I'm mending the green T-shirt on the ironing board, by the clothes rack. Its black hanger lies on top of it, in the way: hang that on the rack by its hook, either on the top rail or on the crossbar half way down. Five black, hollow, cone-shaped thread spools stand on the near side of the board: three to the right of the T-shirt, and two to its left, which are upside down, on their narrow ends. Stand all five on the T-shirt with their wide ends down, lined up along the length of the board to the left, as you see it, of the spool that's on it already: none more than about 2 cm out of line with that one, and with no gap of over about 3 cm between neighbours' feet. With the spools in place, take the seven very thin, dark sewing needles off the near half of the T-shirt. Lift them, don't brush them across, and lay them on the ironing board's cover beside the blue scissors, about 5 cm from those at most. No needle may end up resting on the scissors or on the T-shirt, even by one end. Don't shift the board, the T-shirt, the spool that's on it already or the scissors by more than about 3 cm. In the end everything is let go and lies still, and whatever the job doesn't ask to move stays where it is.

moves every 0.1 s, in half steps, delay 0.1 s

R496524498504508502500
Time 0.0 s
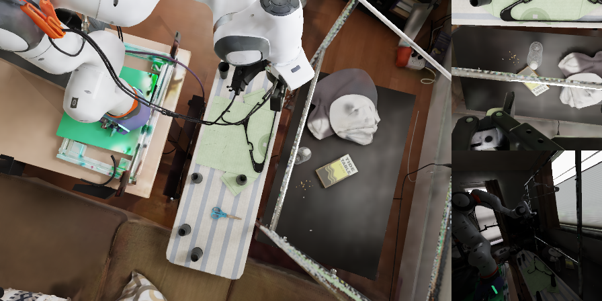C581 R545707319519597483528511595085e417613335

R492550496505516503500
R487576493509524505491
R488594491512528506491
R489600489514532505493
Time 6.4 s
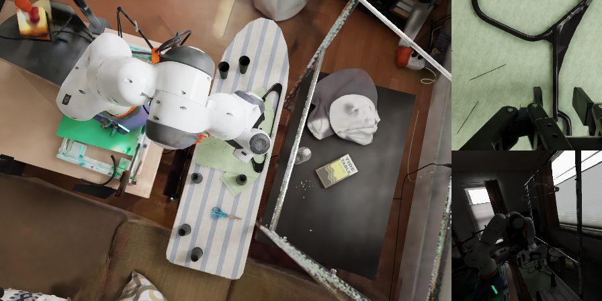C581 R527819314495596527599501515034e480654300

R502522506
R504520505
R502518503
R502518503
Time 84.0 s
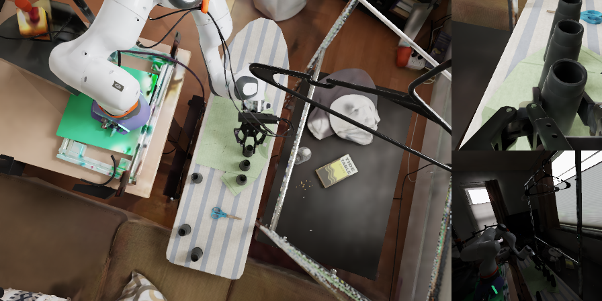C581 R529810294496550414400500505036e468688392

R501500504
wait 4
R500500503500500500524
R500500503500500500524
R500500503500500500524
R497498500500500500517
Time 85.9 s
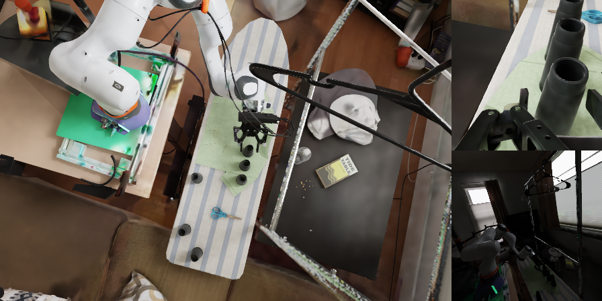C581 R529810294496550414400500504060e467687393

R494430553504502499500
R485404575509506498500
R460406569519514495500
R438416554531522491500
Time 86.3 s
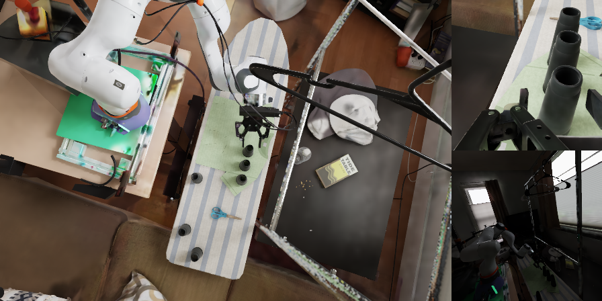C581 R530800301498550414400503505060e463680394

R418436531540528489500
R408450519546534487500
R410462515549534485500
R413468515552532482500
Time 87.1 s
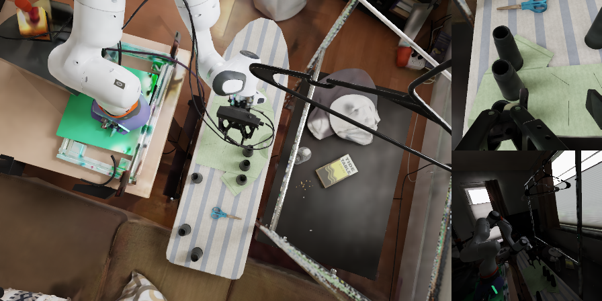C581 R509787299486577437407512535060e459646378

R422492475552530479500
R426496467551528478500
R450496481540522484500
R456498476538520483500
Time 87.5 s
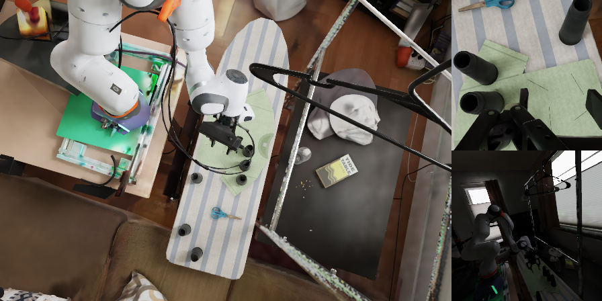C581 R496787291485588455414511550060e461635360

R460500475536520482500
R457504465537520479500
R455502456537520479500
R461498454534520478500
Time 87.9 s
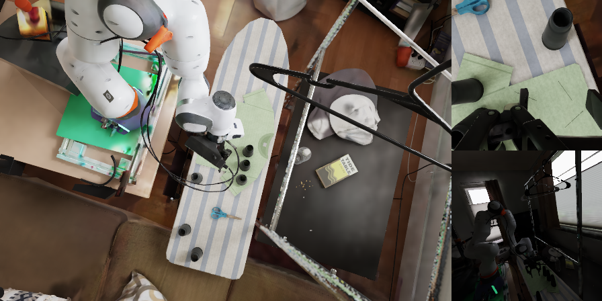C581 R487789285486595471421507560060e462629341

R469494458530518479500
R476490460525516480500
R478490462522512480500
R479490463521512481500
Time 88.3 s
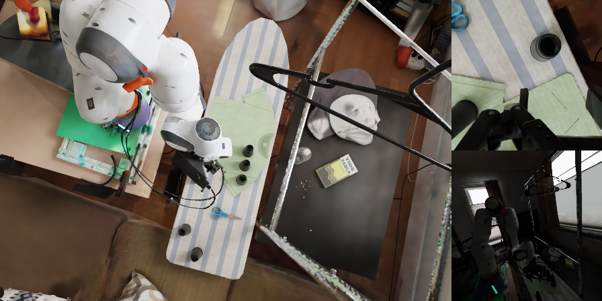C581 R480790278490598485428503569060e458626321

R482490464518510484500
R489488470512506486500
R492488473509504488500
R496490478507502489500
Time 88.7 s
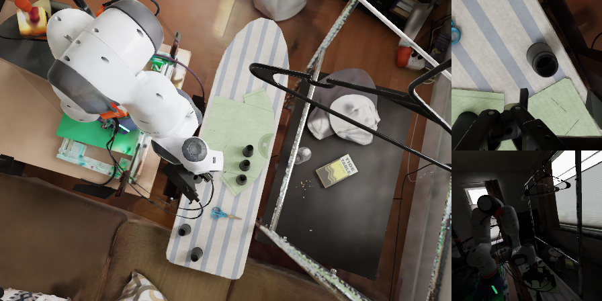C581 R476791274494600494433501574060e452625308

R495492481505502491500
R495492481504500492500
R496492478505500493500
R497492480505500493500
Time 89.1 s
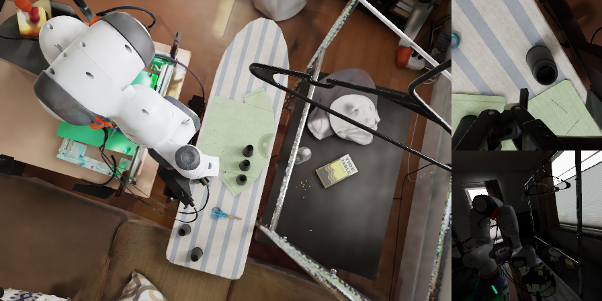C581 R475791272497600498434500575060e447624302

R496492478505502493500
R497492477503502495500
R500492480
R503492485
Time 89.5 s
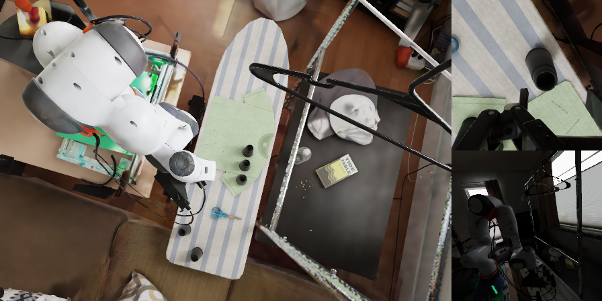C581 R473791270499600500436499577060e444624299

R507492489
R508492491
R507492489
R506494488
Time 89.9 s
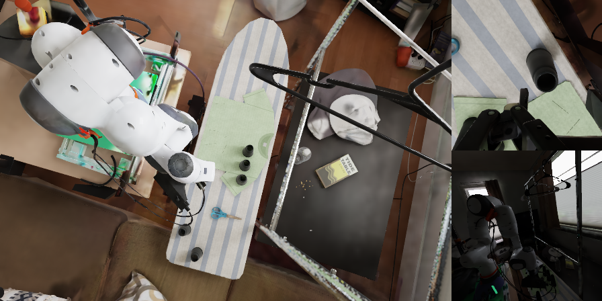C581 R474791270500600500436500576060e444624299

R503496490
R501498494
hold
hold
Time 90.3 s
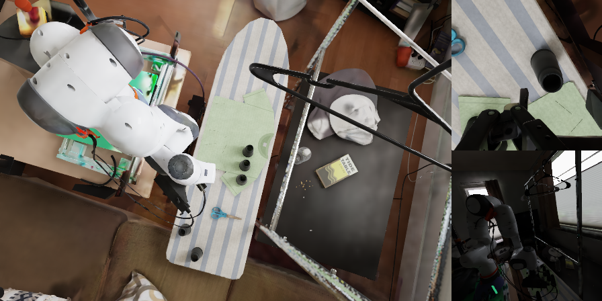C581 R474790269500600500435500576060e443624299

hold
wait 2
R498522501
R498542501
R498564501
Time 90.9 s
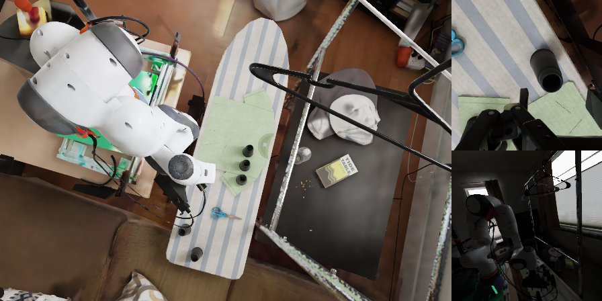C581 R474791269500600501435499576060e444625297

R502582499
R503582498
R503574495
R505564493
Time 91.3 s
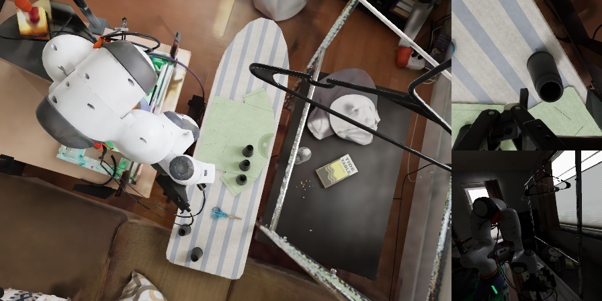C581 R473799270499600502436498576060e449630292

R505556491
R504540492496498498488
R505530493496498498488
R503520495496498498491
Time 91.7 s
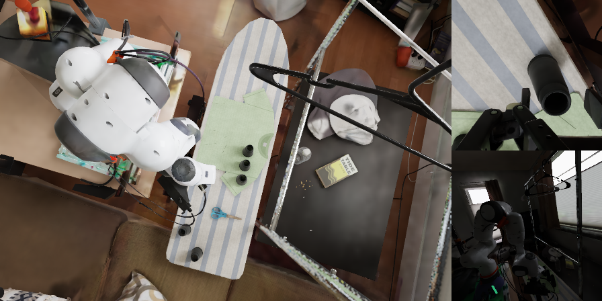C581 R473804270499600502435498576047e453635288

R503516495
R502512496
R502512496
R500512497
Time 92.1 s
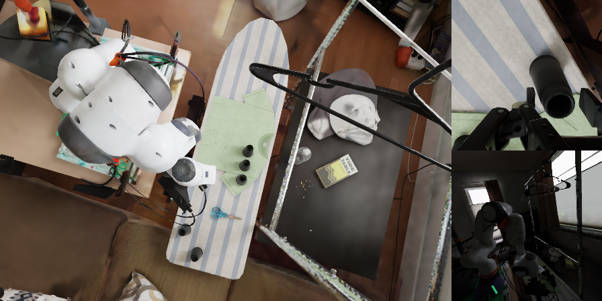C581 R474804269500600501435499576047e454636287

R500510500
R500506500
hold
R502498499500502500460
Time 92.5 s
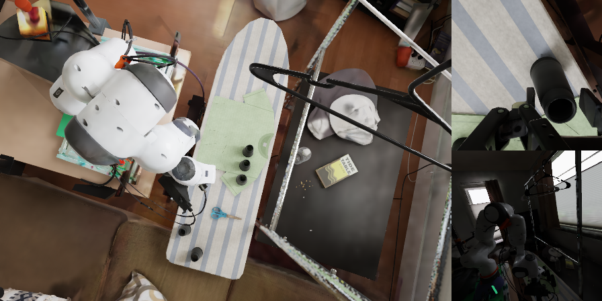C581 R473806269500600500435500576047e456638287

R502496499500502500460
R500496500500502500460
R500496503500502500465
R500498503500502500467
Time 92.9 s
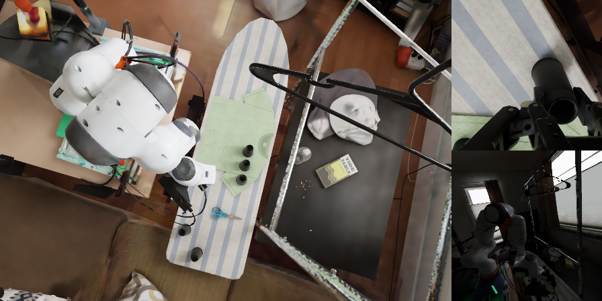C581 R474806269500600500435500576033e456638287

R500498503500500500467
R500498503500500500467
hold
hold
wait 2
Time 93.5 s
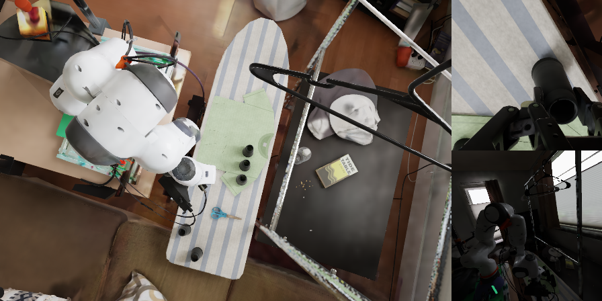C581 R474806269500600500435500576033e456638287

R501472504500502500490
R502446506
R517436528501518502490
R529434553501532502490
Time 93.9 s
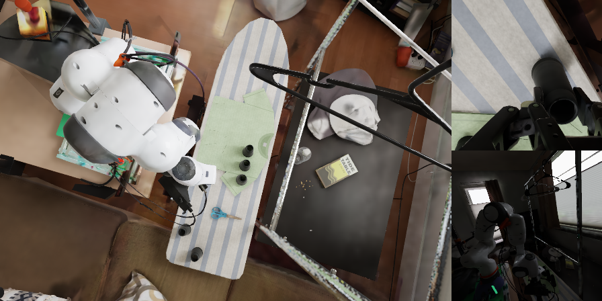C581 R475803268501600499437501578033e455635290

R526448553501528502490
R533464568501534502490
R535480574502542503490
R524488557504534502490
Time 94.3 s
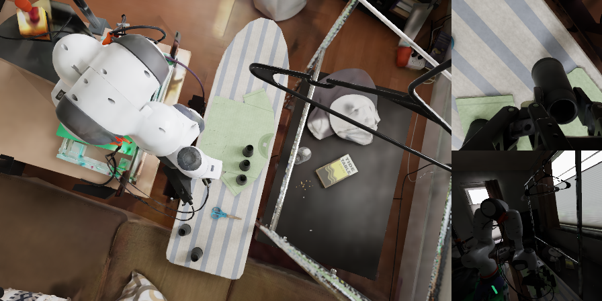C581 R481797276501600499451502587033e455630298

R529492563504538502490
R533492565504544502490
R525492551502536503490
R533492561502538503490
